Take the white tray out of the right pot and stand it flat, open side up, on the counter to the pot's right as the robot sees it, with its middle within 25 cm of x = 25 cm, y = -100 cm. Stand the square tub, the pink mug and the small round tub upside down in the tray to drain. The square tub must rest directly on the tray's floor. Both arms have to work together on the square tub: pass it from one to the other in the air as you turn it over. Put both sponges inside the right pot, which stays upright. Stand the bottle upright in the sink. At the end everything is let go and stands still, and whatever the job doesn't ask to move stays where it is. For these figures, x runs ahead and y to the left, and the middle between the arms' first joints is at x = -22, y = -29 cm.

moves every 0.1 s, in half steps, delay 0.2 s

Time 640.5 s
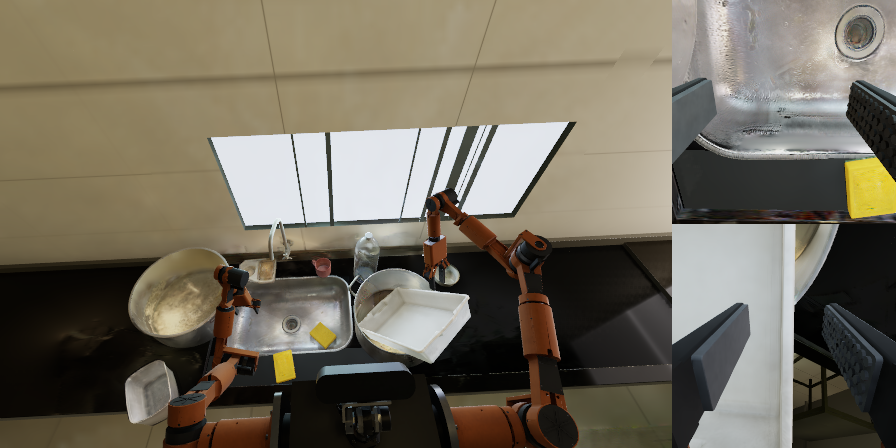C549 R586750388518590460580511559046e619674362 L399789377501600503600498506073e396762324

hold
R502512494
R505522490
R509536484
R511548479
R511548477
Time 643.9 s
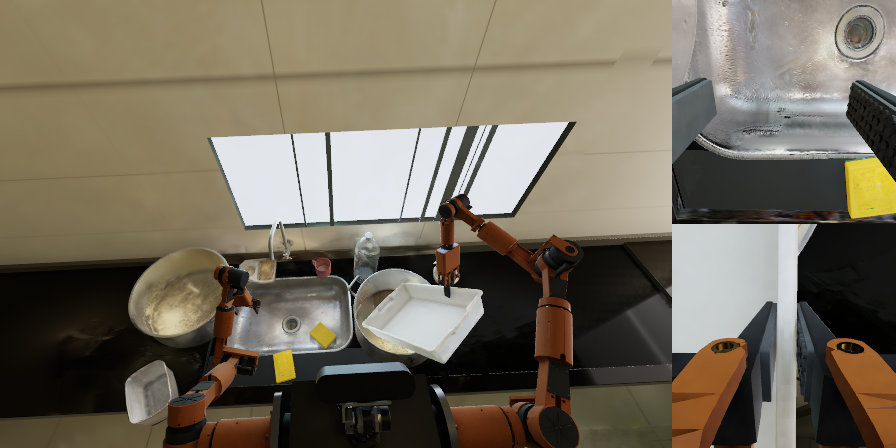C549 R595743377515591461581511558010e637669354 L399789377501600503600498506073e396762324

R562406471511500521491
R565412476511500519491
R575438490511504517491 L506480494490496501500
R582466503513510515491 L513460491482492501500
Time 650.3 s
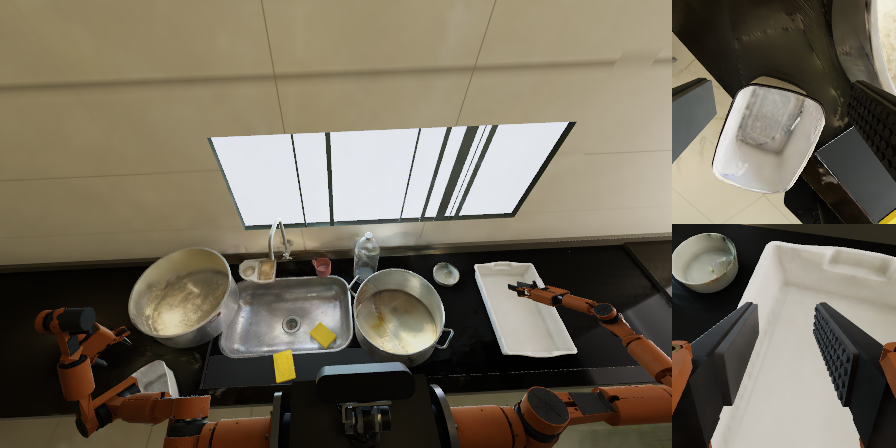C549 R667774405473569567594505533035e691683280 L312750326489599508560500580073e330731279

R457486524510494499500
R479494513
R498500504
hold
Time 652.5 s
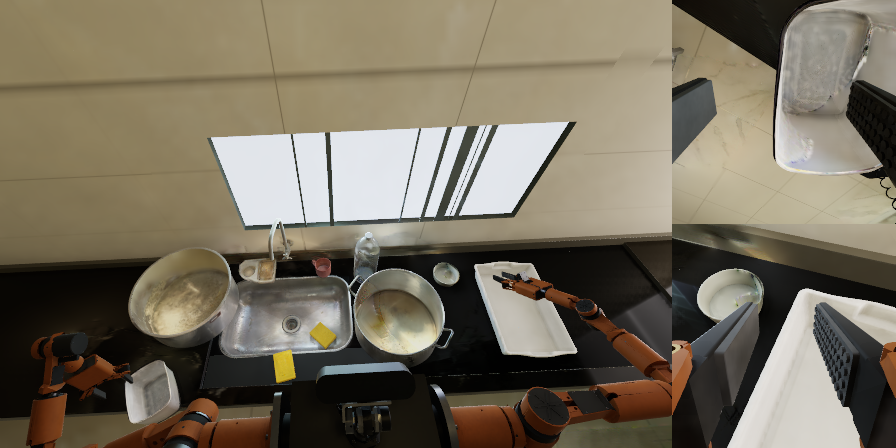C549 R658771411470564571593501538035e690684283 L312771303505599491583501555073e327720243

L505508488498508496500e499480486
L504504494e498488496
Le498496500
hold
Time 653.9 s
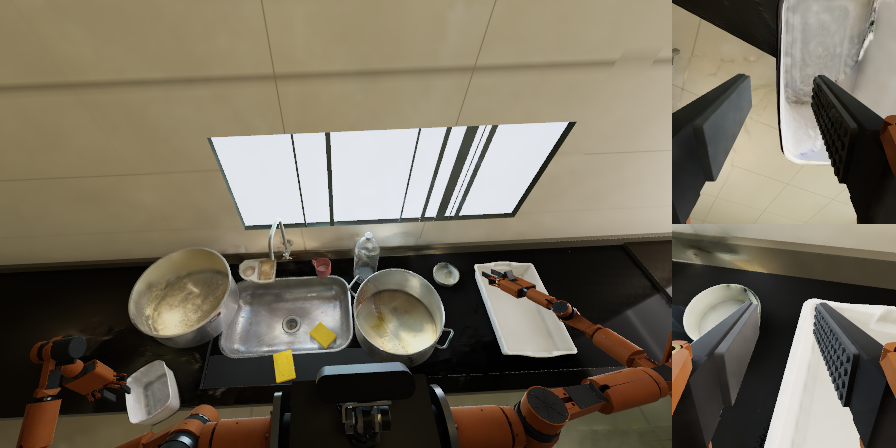C549 R649780422480558579597504522035e687689297 L313773300507599490586499550037e326715239

R443566525514526509500e458544602
R455552514512520507500
R466540506510514505500
R482522501504506502500
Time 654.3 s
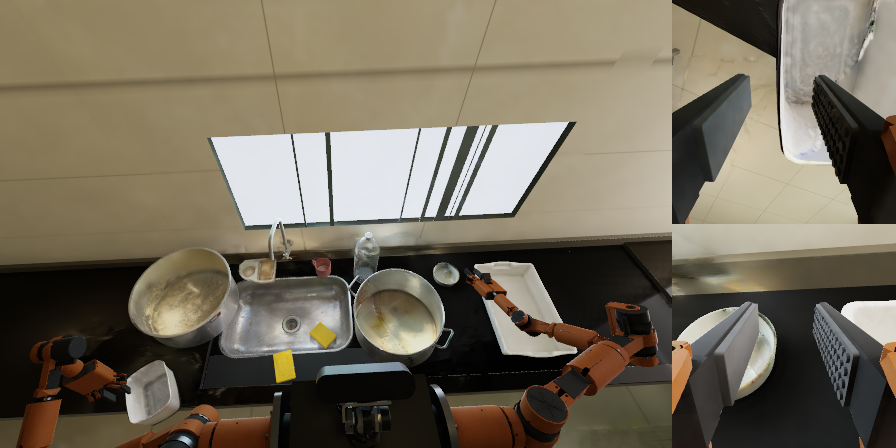C549 R636792429491548587599509505035e681695315 L313773300507599490586499550037e326715239

R494508498
hold
hold
hold
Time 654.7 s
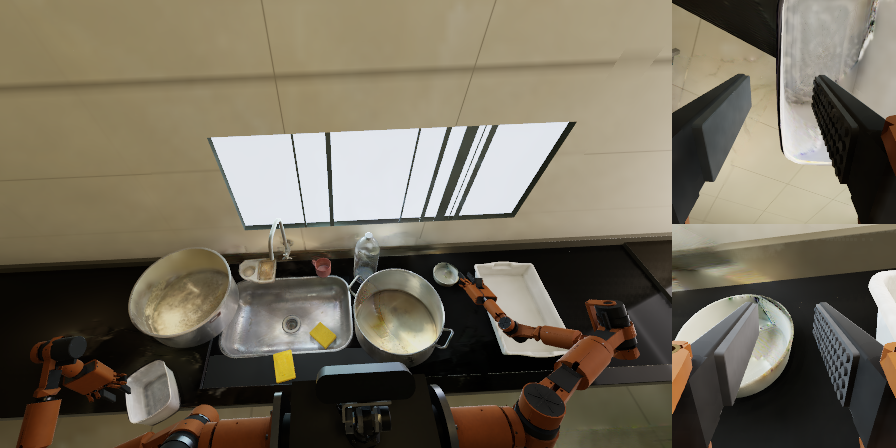C549 R635796428494547588599510502035e678701320 L313773300507599490586499550037e326715239

hold
R500508508 L500512498
R499514514 L502524496
R499524522 L504540494
R496532528 L506550494
R496536532 L504550492
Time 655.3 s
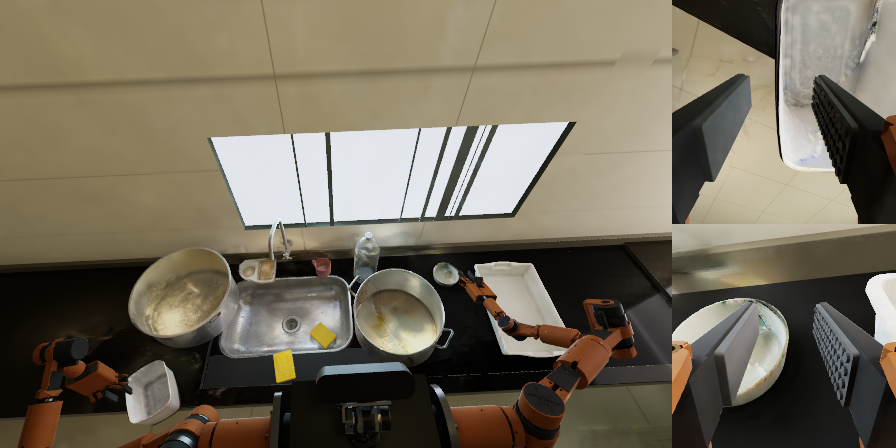C549 R636799432495546589599510501035e676703322 L314779300507599490586499551037e327716237

R496538534 L504548492
R498532528 L504534494
R495528520 L502524496
R497520514 L500512498
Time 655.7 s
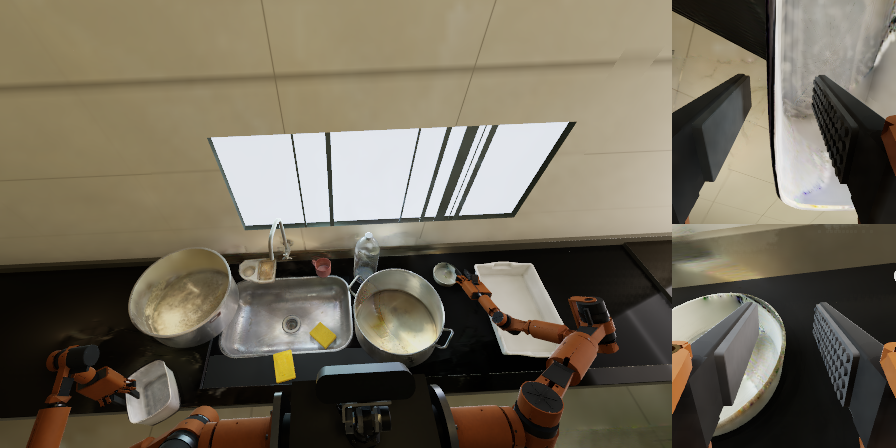C549 R635805438494546588599510501035e673708326 L315787299508599490586499551037e328717234

R498512508
R498506504
hold
hold
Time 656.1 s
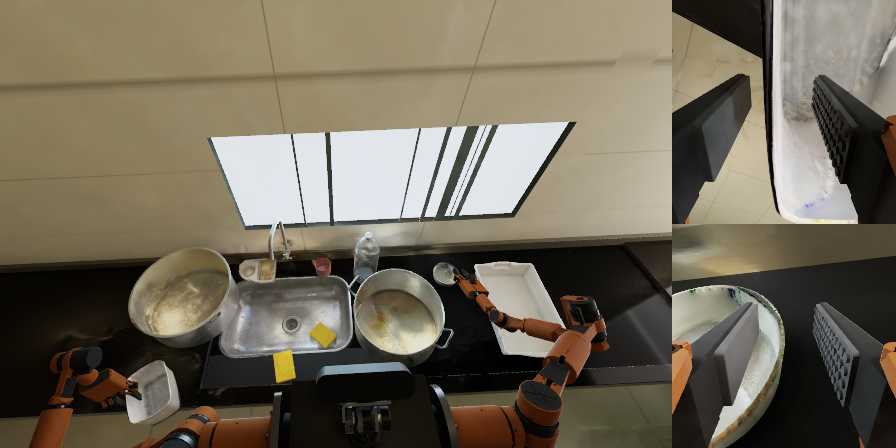C549 R635808441494546588599510501035e671711328 L315789298508599490586499551037e328717234

hold
R500500500500500500465 L500500500498500500462
R500500500500500500465 L500500500500500500462
R500500500500500500476 L500500500500500500474
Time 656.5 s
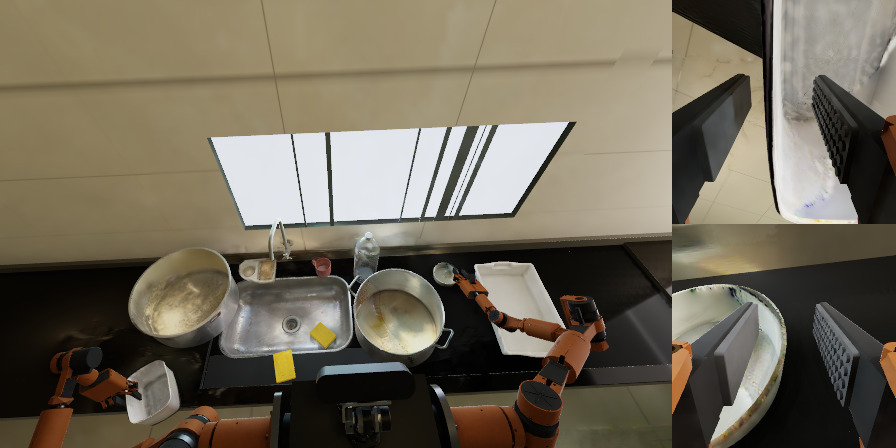C549 R635808441494546588599510501024e671711328 L315789298508599490586499551026e328717234

R500500500500500500494 L500500500500500500494
R500500500500500500495
R500500500500500500495
hold
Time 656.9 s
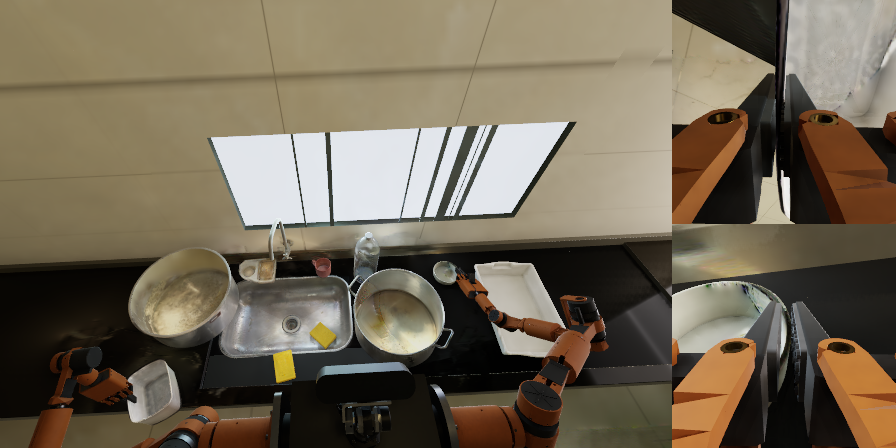C549 R635808441494546589599511501006e671711328 L315789299508599490586498550002e329717234

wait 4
R500486498 L502486492
R500472496 L503470484
R498452494502496496495 L507452478
R500434494504494492495 L512438473498502500498
R496428500507480478495 L527434489496508496498
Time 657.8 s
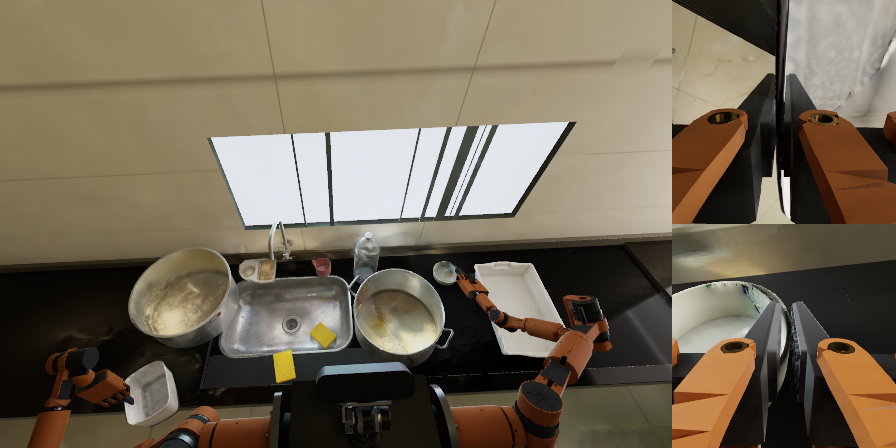C549 R634803439493546588600509503006e673707326 L316783295507599490586499550002e329717234

R494424508510466464495 L540432508494512494498
R489422515515452449495 L558436537490520493498
R483424519519442439495 L573446558486524491498
R485428521519442439495 L582446571487528489498
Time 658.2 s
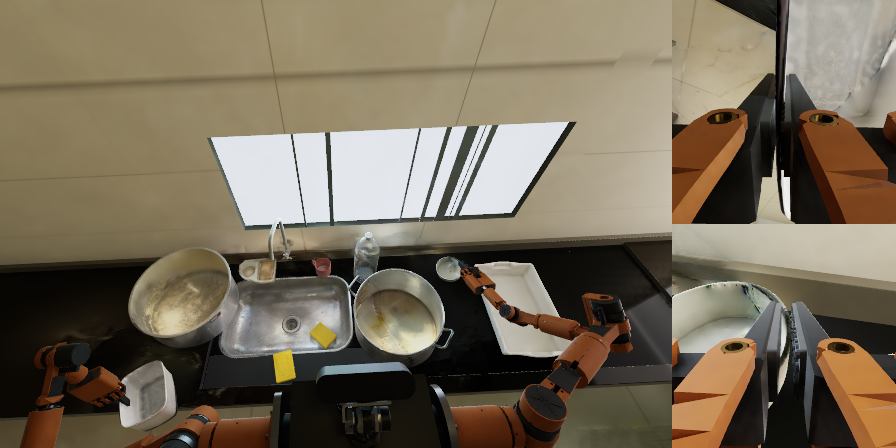C549 R631787440483542589594481527006e677697323 L324769297510598484590498543002e326713240

R491458512512464459495 L546470541492516494498
R491458514512464459495 L548470543490516493498
R491468510510470468495 L538476532492512494498
R499458512513462451495 L548470545492518494498
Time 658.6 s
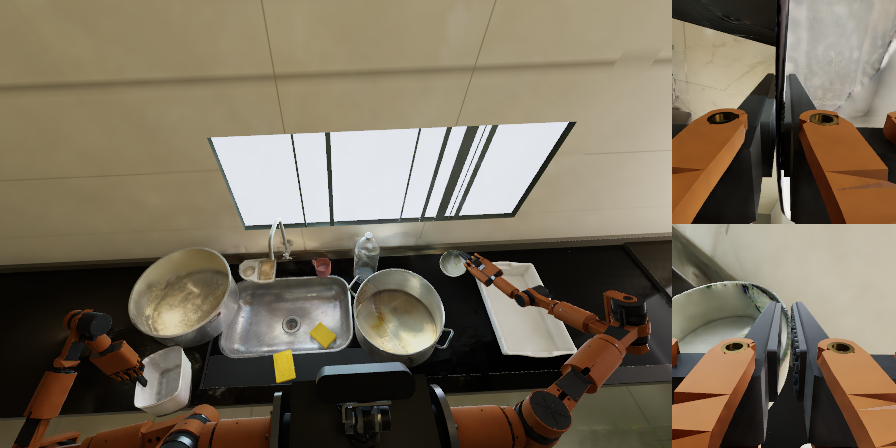C549 R630778442468543585568448552006e677687322 L338761308514595473595495530002e321701257

R501446512516452433495 L575456564487526489498
R524452507516458421495 L586448575485528487498
R538462502517470417495 L586446577485528487498
R558478493515484417495 L586448577485528489498
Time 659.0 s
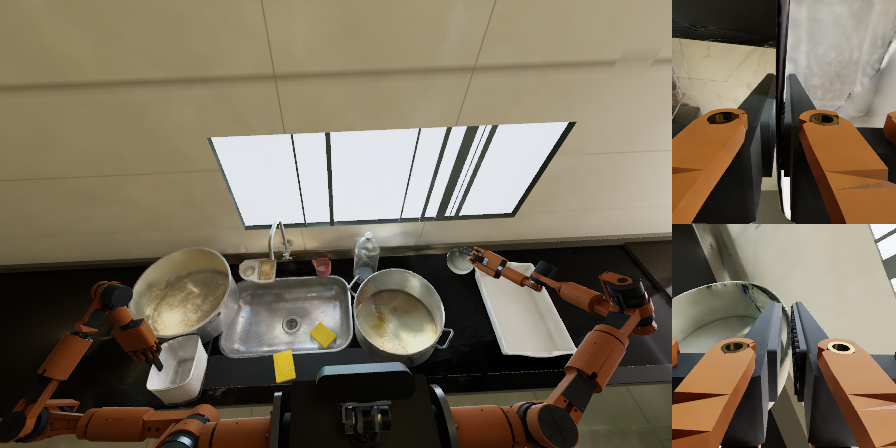C549 R631768445465549579519421558006e674674324 L352752320515592463598489514002e323687278

R573488486515494415495 L586448577485530489498
R577496482517496419495 L586450577485530489498e575444634
R583504479519494419495 L590450575485528489498e587456631
R582528468516486425495 L596458571494528494498
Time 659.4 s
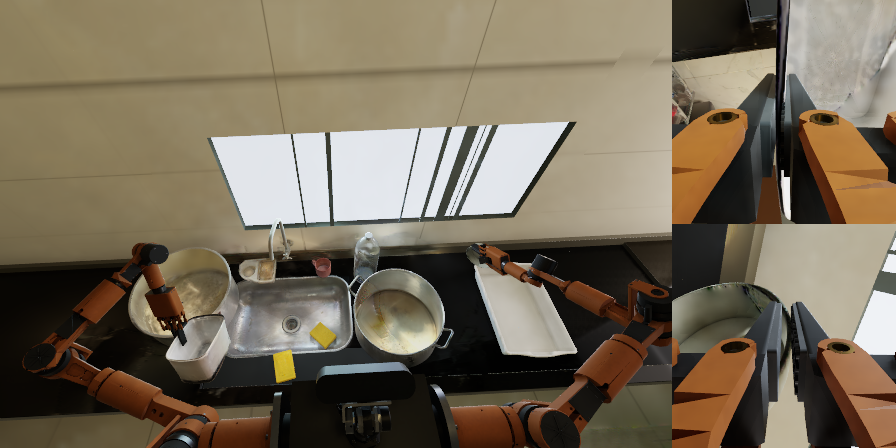C549 R645764443492554584460421546006e679674317 L370741337514585450598481494002e334670306

R580546462514482433495e518540473 L597466565506528498498
R577562454511478439495 L605474560520530501498
R575582446507474444495 L609480556530528506498
R575590442507472446495 L611484554536526506498
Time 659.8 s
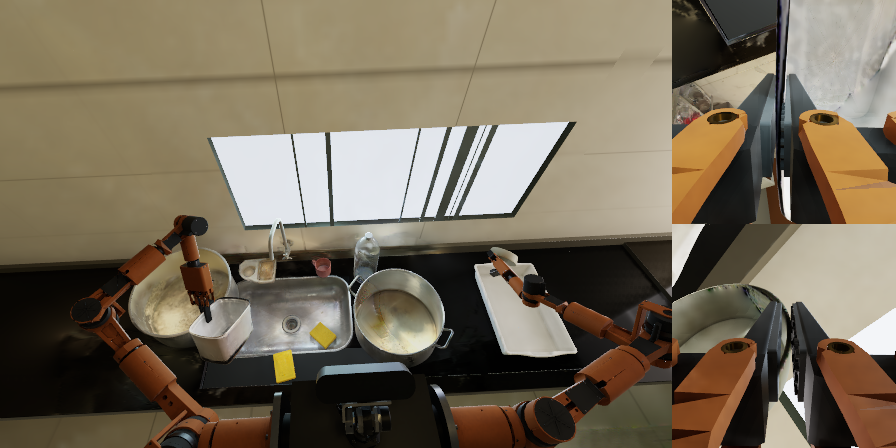C549 R661773436506543590419449530005e684686309 L391734352505587451594480474002e351661325

R573588442507474448495 L613486552540528508498
R559584449505478454495 L613488552540528508498
R548574463504482464495 L615486554542528508498
R529562480501488478495 L613488552540528508498
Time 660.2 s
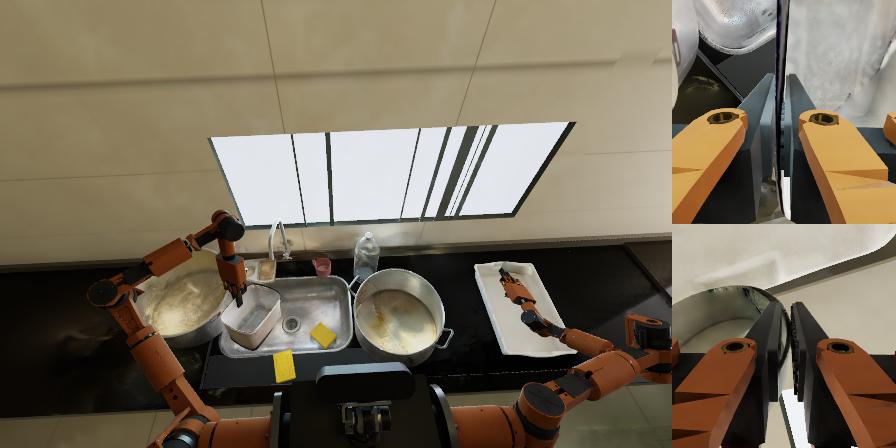C549 R678791424505536593402482512005e685697306 L415731363492597477587496452002e365651331

R513552491499492488495 L615486552540528508498
R504540500 L613486550540528508498
R500536504 L613486552540528508498
R496528506 L617486553542528508498
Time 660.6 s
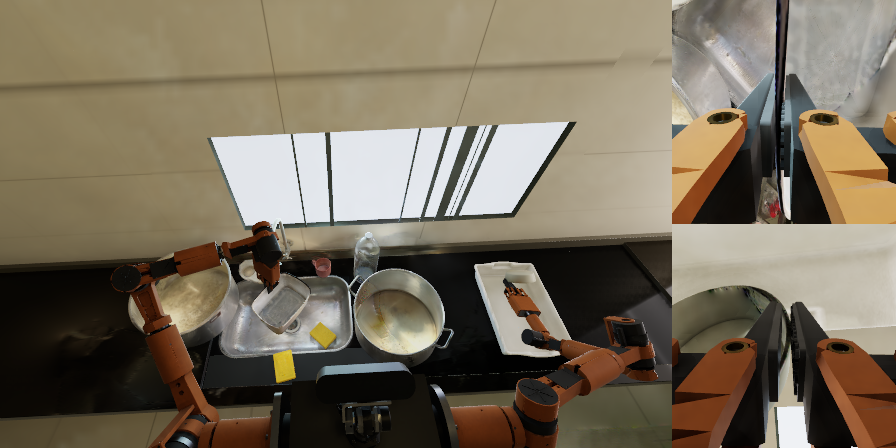C549 R682802422503534594400493506005e683704308 L439728375485598510575518437002e383642335

R496516504 L615486550542528508498
R498508502 L615486550540528508498e598488509
L617484553540528508498e600496510
L617486551540528508498
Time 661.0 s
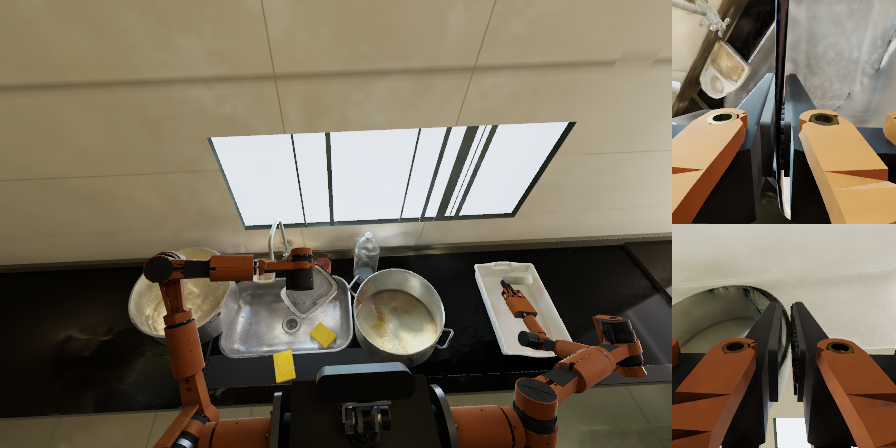C549 R682806423503535594400493506005e682707311 L464725387484589543560543433002e403636337

L616486548539528510498
L610486548538526510498
L602488544536524508498
L576492530526518505498
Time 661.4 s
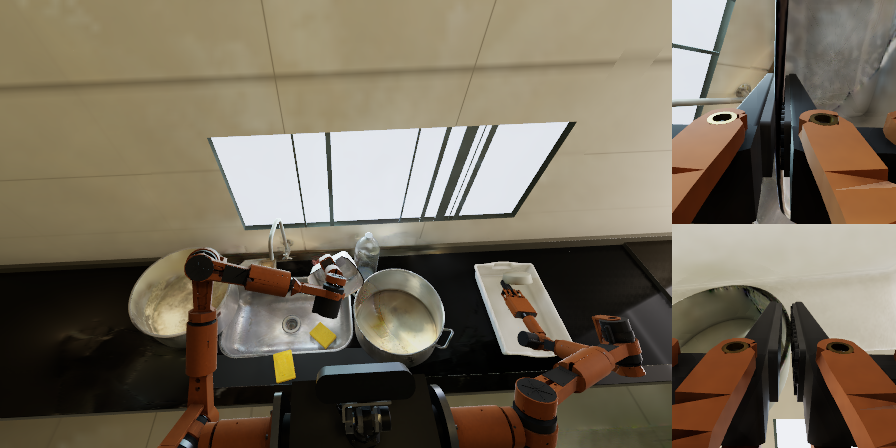C549 R682806423503535594400493506005e682708311 L489722398491572569543566438002e423636338

L557492521518514503498e538524508
L527496512510506503498e516520509
L504502502
hold
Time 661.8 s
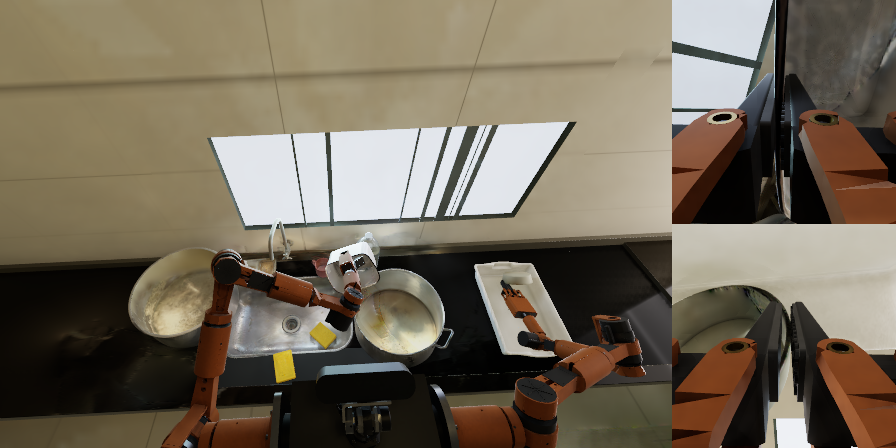C549 R682806423503535594400493506005e682708311 L501721403496560580535576444002e433639338

hold
hold
R502500500500500500540
R504500500500500500540
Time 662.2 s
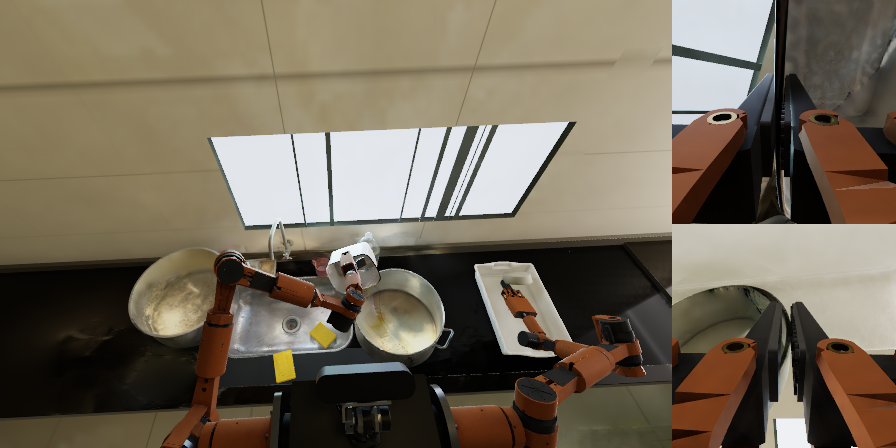C549 R682806423503535594400493506005e682708311 L501721403496560580535576445002e434640338

R504500500500500500540
R506500500500500500540
R506500498500500500529
R506500498500500500517
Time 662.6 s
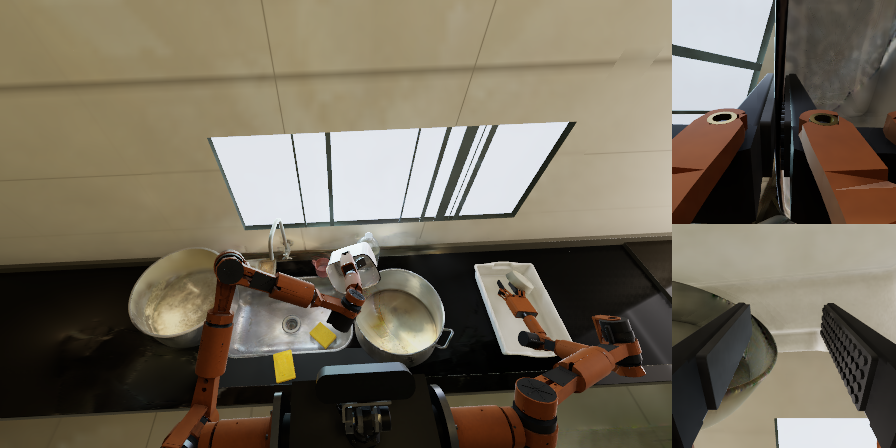C549 R683806423503534594400493506054e682708311 L501721403496560580535576445002e434640338

R506504498496498498506
R506506494492498498500
R505512486484496497500
R505516484476492495500
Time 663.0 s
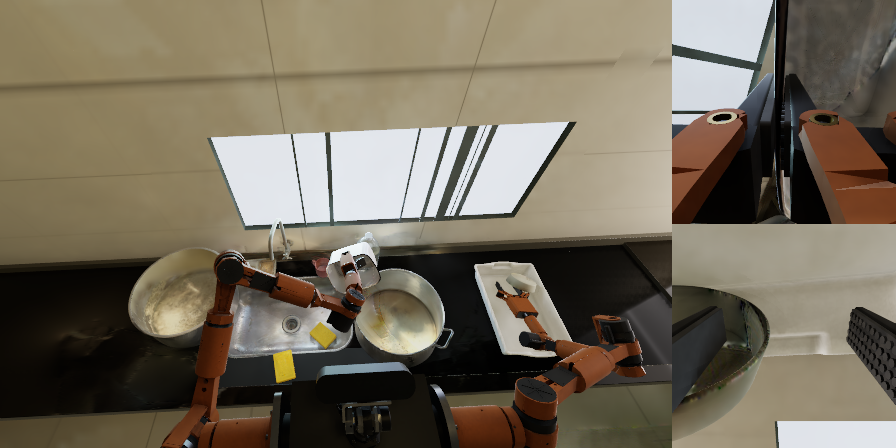C549 R683807423502537593400494505071e682706310 L501721403496560580535576445002e434640338

R503518478470492494500
R502516472468492494500
R504512464470494496500
R502510460472496496500
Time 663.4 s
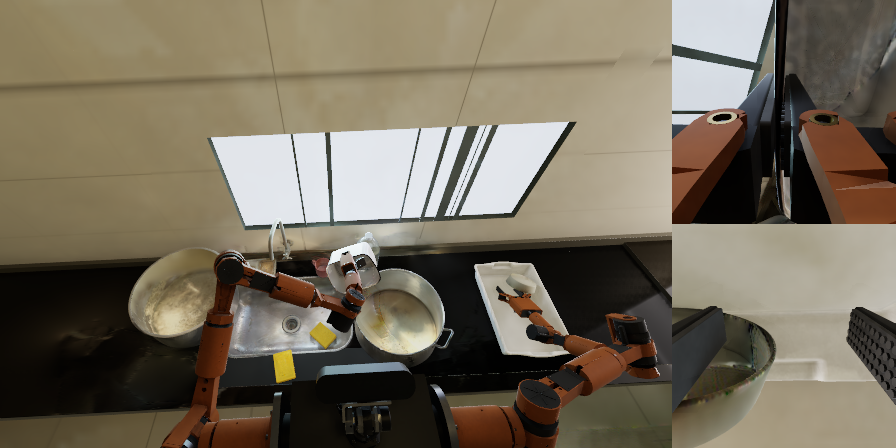C549 R684811417499556583400499499071e684698308 L501721403496560580535576445002e434640338

R502506456478500499500
R503504448482502503500
R501490444490500501500
R501478442494500500500
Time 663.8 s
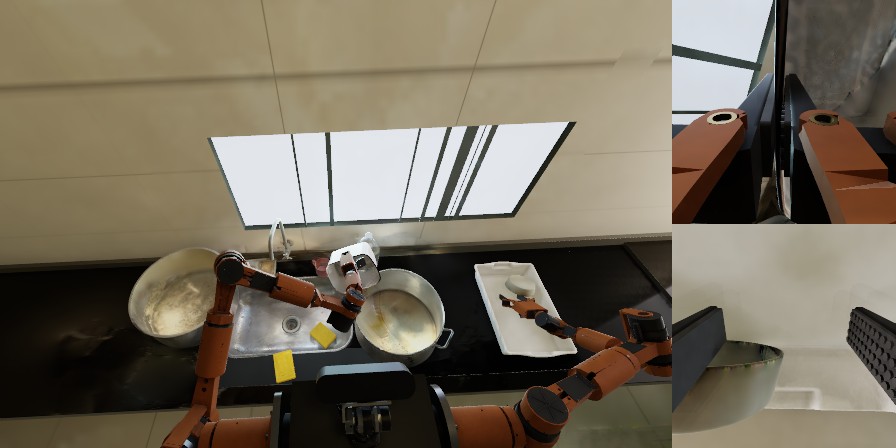C549 R685813407498570571400500498071e685688306 L501721403496560580535576445002e434640338

R497458440498504504500
R489438449500506508500
R466430466493510524500
R443424485488514537500
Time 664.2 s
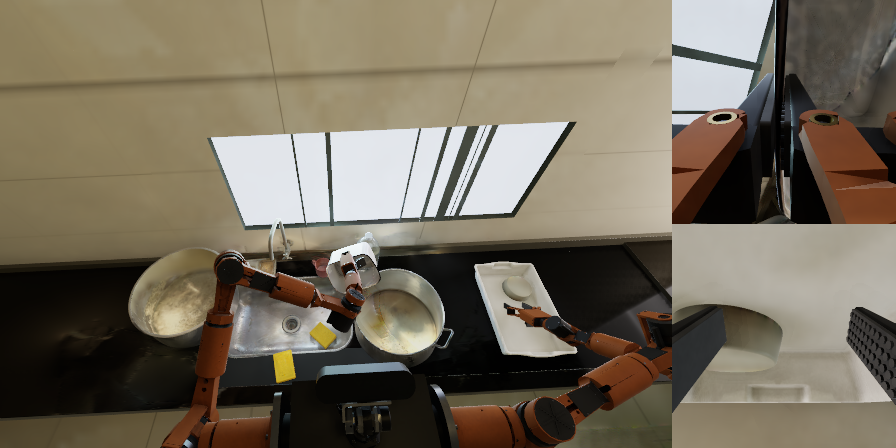C549 R683805394498572569400497499071e686677301 L501721403496560580535576445002e434640338

R418434495479520551500
R397436512473526563500
R391442514468526566500
R391440518466526568500
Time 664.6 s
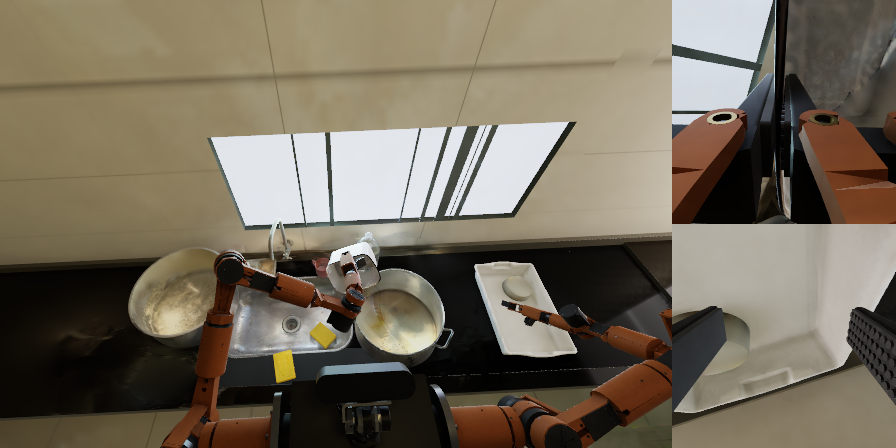C549 R666791392478578559410461518071e684664299 L501721403496560580535576445002e434640338

R387444514466524568500
R387444514468524568500
R387446508463530562500
R386450502457536556500
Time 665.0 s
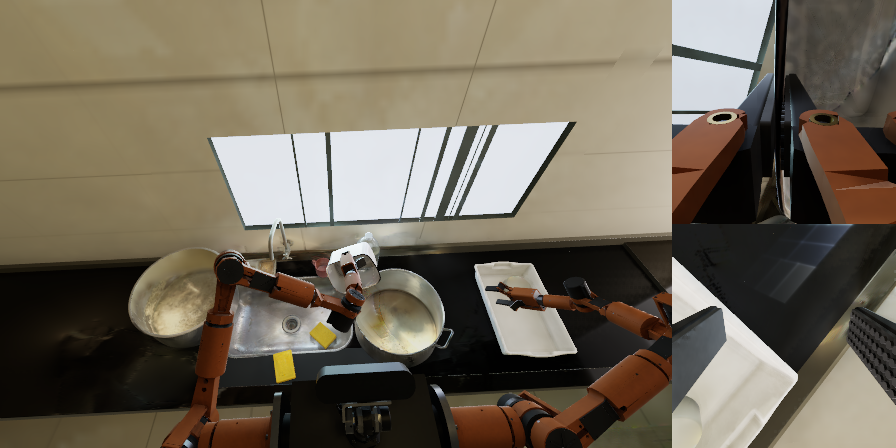C549 R641778395448572546446431548071e680658306 L501721403496560580535576445002e434640338

R386450494449540545500
R387452486440544539500
R391454482436546531500
R389454478434546528500
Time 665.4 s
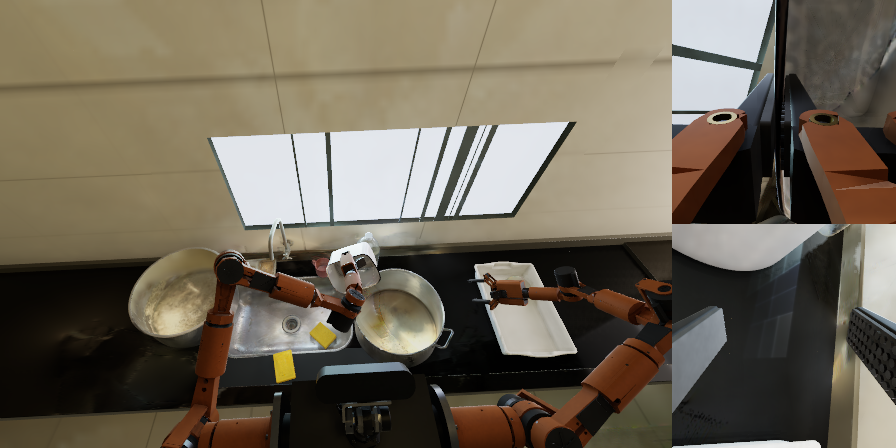C549 R617768393435567537493447584071e672651315 L501721403496560580535576445002e434640338

R385454478432546526500
R385454476430548528500
R385454478434546526500
R387454478432546526500
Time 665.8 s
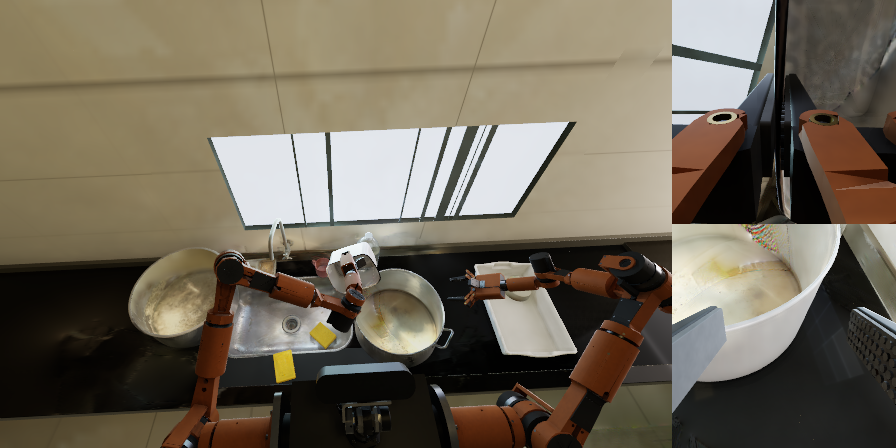C549 R589757388432569524539507592071e651635327 L501721403496560580535576445002e434640338

R385454476430546528500
R387456476432546528500
R383454476432548528500
R387454476432548528500
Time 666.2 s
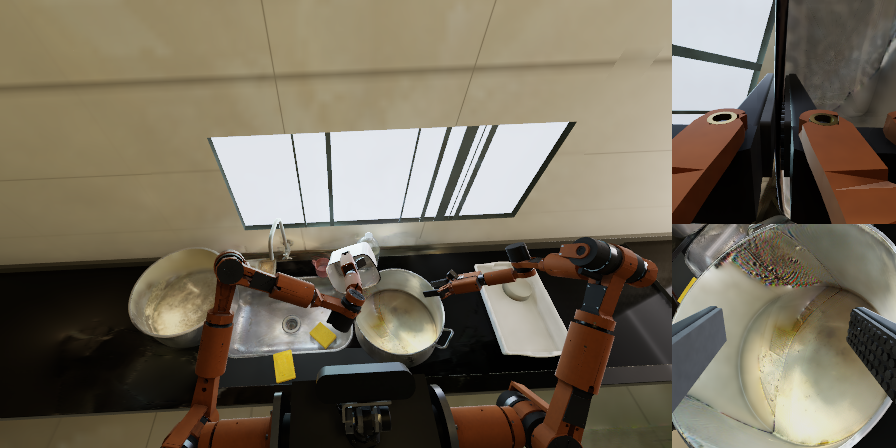C549 R568749383425565516559554560071e635627332 L501721403496560580535576445002e434640338

R385452476432548530500
R387454478434546528500
R395458480438544527500
R403460481443540525500
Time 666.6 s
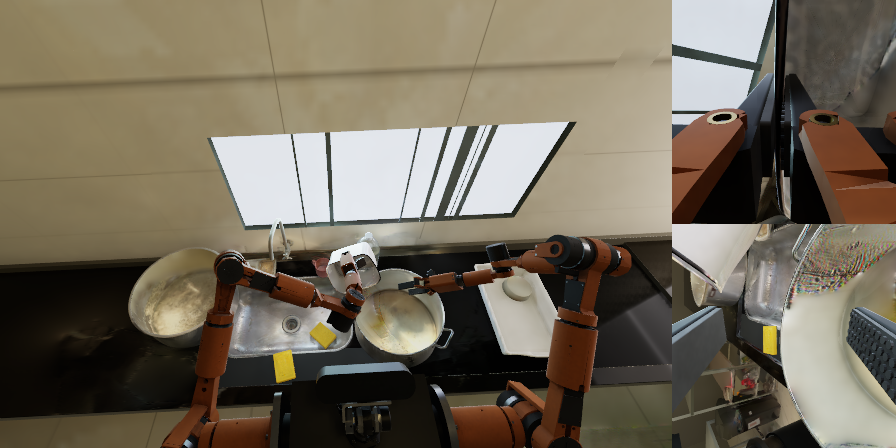C549 R543739377417555514555584499071e623623334 L501721403496560580535576445002e434640338

R425470484455532520500
R447478489469522512500
R474488497484512507500
R494496500
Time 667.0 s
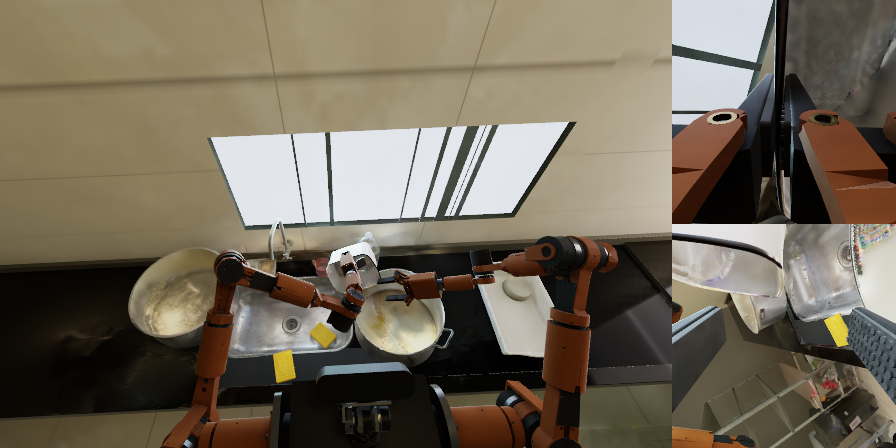C549 R526732374414548517537582457071e617622335 L501721403496560580535576445002e434640338

hold
hold
hold
R494508506504498498469
R487516509508496498469
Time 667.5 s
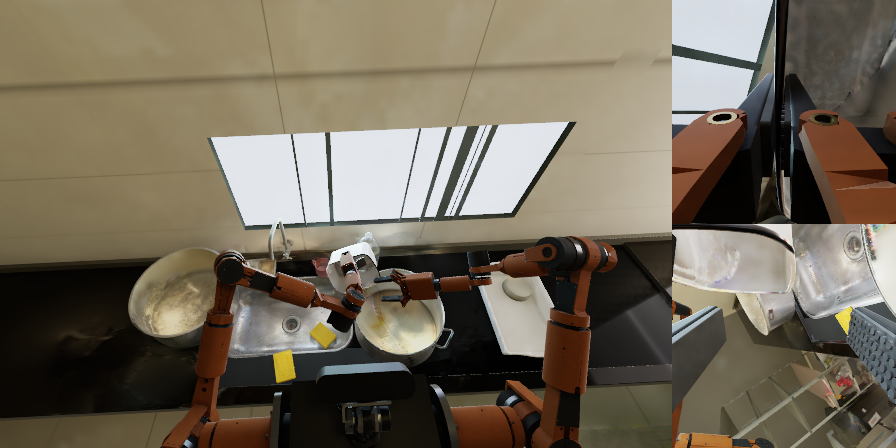C549 R525731374413547517536582456071e617622335 L501721403496560580535576445002e434640338

R479524515506498498476
R473528519506500498495
R465530520
R461532522
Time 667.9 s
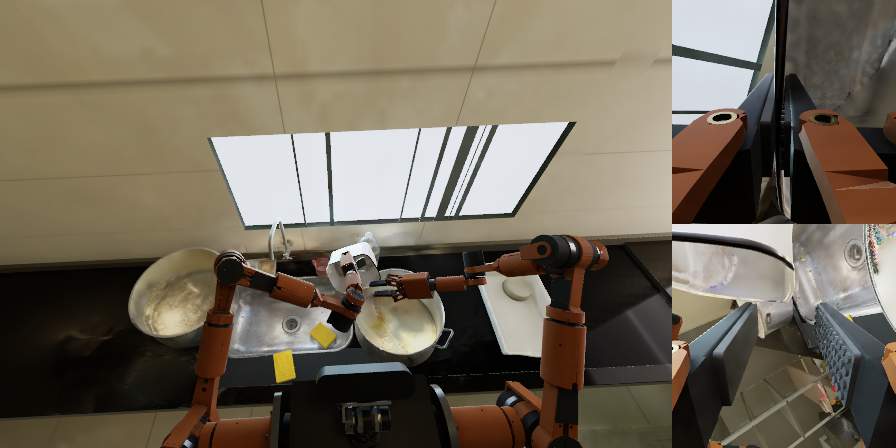C549 R521735377414547519538584462037e616626339 L501721403496560580535576445002e434640338

R465528520
R471524516
R479516511
R486510507
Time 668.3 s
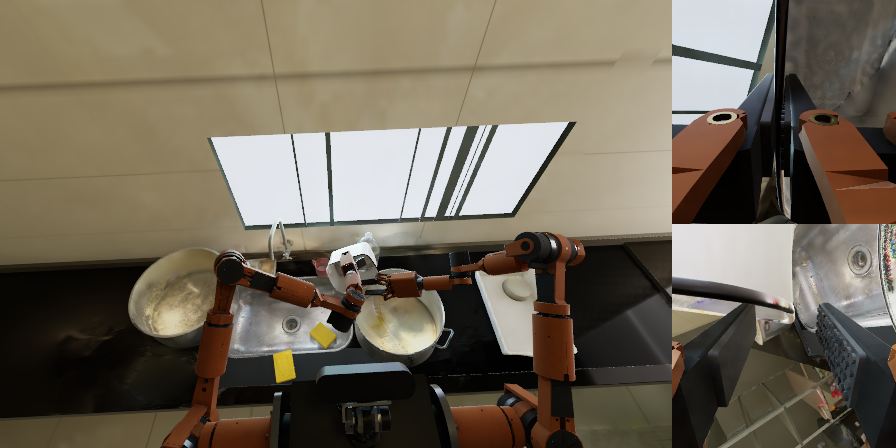C549 R514741381414547519538584462038e613632345 L501721403496560580535576445002e434640338

R494506504
hold
hold
hold
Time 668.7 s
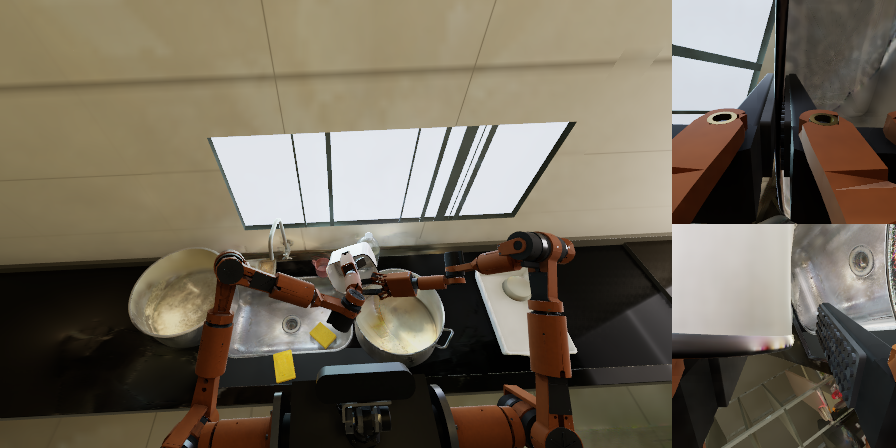C549 R512743382414547519538584461038e611634347 L501721403496560580535576445002e434640338

R500500500502498500462
R500500500502498500462
R500500500500500500473
R500500500500500500492
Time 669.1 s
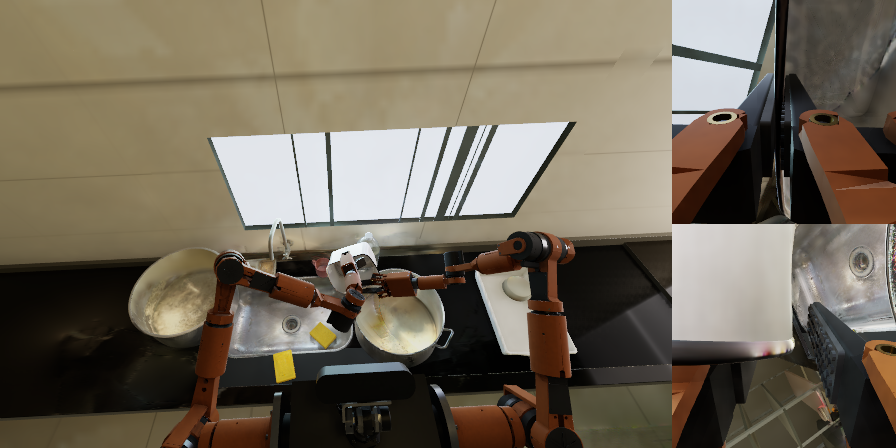C549 R512743382414547519538585462008e611634347 L501721403496560580535576445002e434640338

hold
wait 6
L500500500500500500534
L500500500500500500534
L500500500500502500527
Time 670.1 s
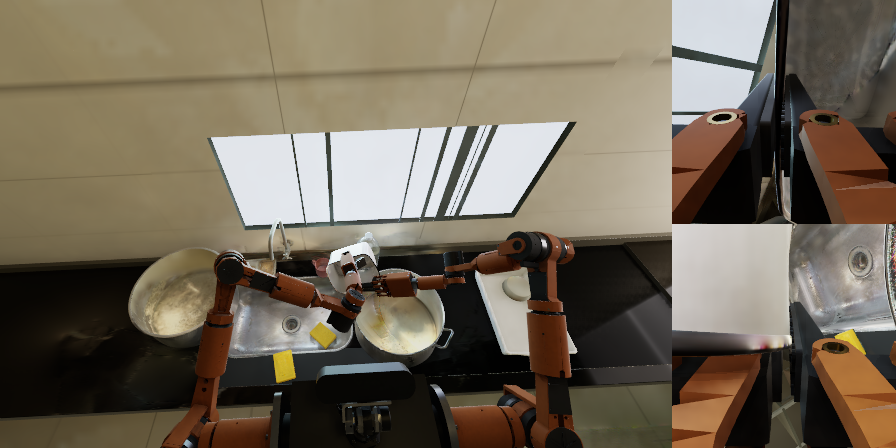C549 R512743382414547519538584462003e611634347 L501720403496560580535576445008e434640338

L500500500500502500509
hold
hold
hold
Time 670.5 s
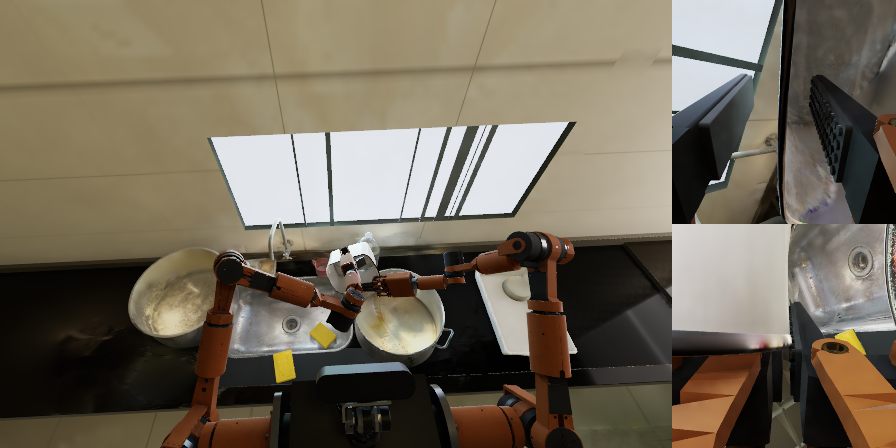C549 R512743382414547519538584462003e611634347 L501720403496560580535576445034e434639338

L501490488
L501482478
L498474468498498498500
L492468460496496496500
R520504503506502500498 L471474472487488485500
R540506504512502499498 L453482489477482475500e419506520
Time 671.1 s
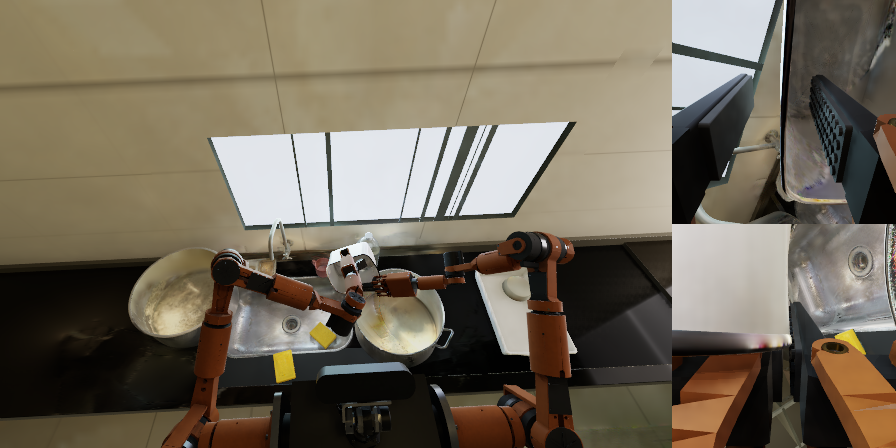C549 R512743382414547519538584462003e613635347 L501715397497561579537574444034e430637337

R570510510518506499498 L439510517472476466500e398532536
R589512513524506499498 L436538537470474462500
R607512518528510500498 L449568549478476467500
R615516518532510498498 L469590552485480473500
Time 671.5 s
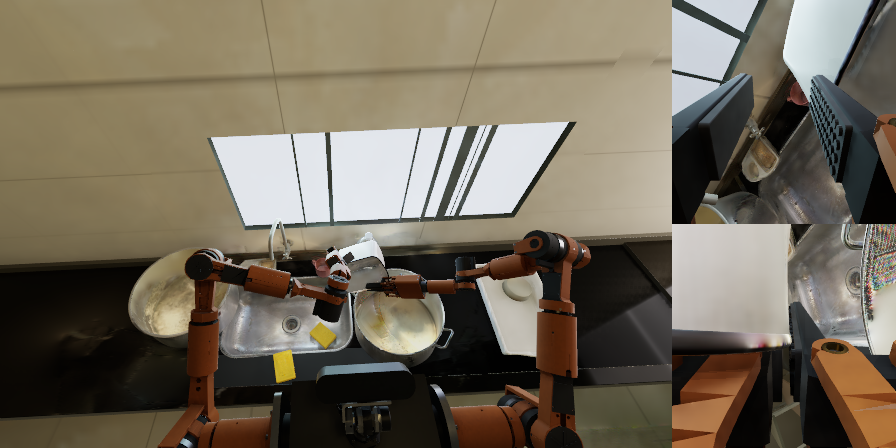C549 R525745384415545527538589475003e627639345 L489717398500575566561552440034e416641341

R621516517530510500498 L481608553491484475500
R621516517530510500498 L489612555495484478500
R619516517532510498498 L491612556495484480500
R621516517532508498498 L491614554495484480500
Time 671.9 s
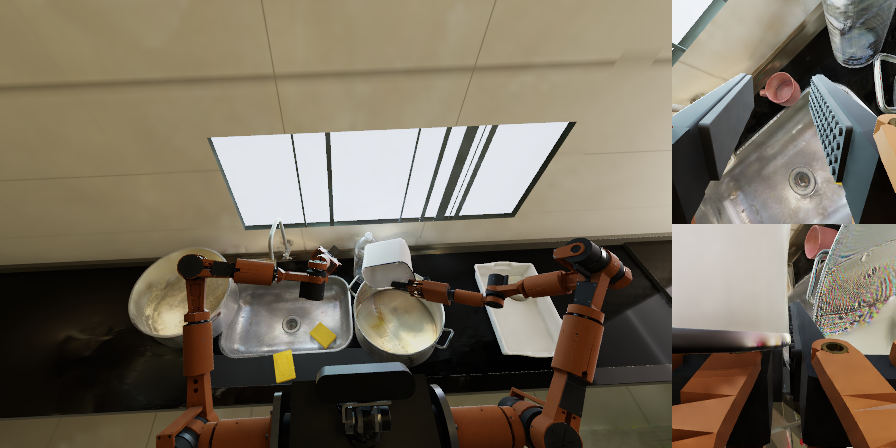C549 R550748388417537543538592496003e650649338 L484738410507579560577534447035e404657349

R621516515532508500498 L491616556495484480500
R619518515532510498498 L491614554495486480500
R621520513532510498498 L491614554495486480500
R621518515532508498498 L493616554495484480500
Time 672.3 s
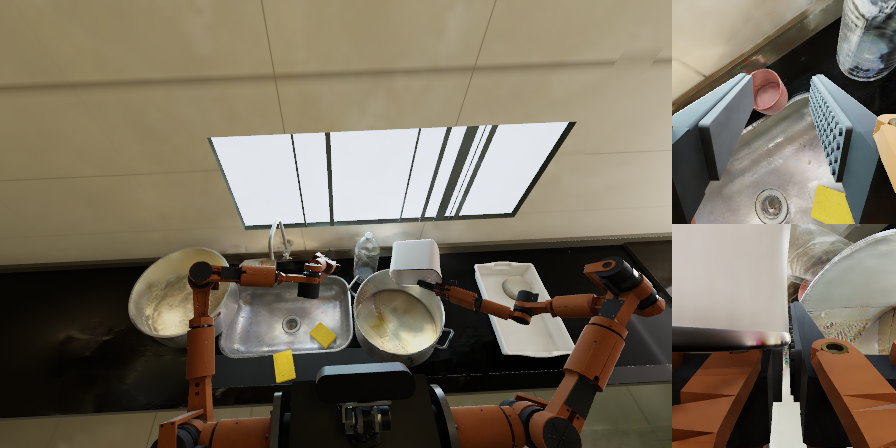C549 R575751392421525556541590517003e668660328 L483762422513580559587519455035e401677354

R622522511530508494498 L493604550497484482500
R618524507527510489498 L494598544497488482500e496592498
R614530500521512481498 L494576536497490486500e496572496
R614534494517514475498 L495556522497492490500
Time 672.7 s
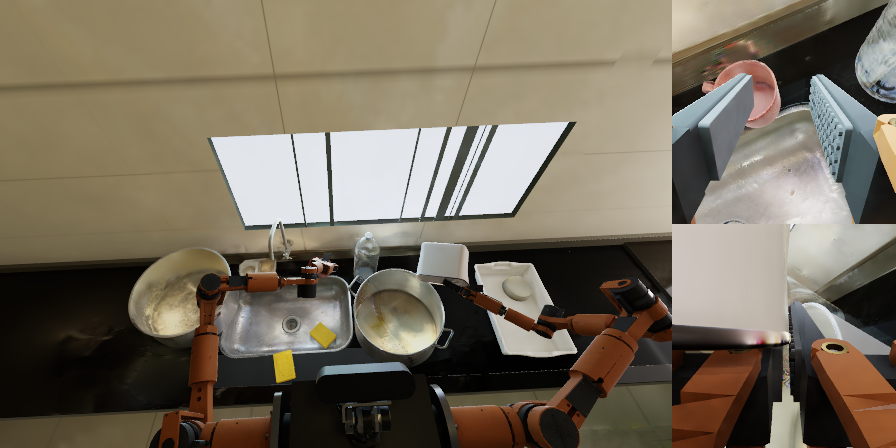C549 R601756394426515565546582534003e678670318 L482784434518579559594505465035e399694355

R615538490512516469498 L497526512
R613540488508518464498 L500508502
R613540488508518464498
R613540486508518464498
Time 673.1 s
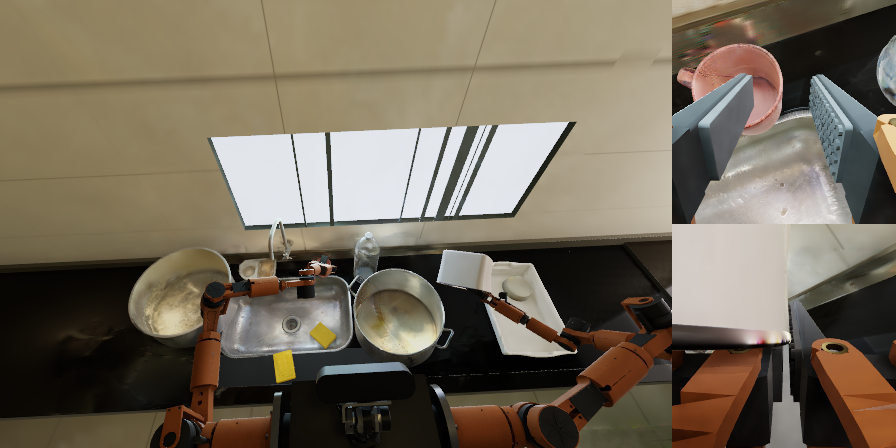C549 R626764393438524575568564536003e684672306 L481792437519579558595500469035e399703354

R613540486508518464498
R615540486508518464498
R615542484508518464498
R613538488508518464498
